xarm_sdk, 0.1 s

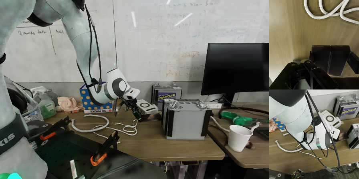R 557 -38 99, 27 -37 -89, 85 53 3, 64. Camera -10 -283 492, 85 43 -31, 44 -90 -1
arm.set_servo_cartesian([556.8, -37.5, 98.7, 177.8, 27.4, 121.1])
arm.set_gripper_position(608)

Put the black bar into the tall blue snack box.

arm.set_servo_cartesian([537.4, -18.1, 169.1, 180.0, 25.6, 122.3])
arm.set_gripper_position(229)
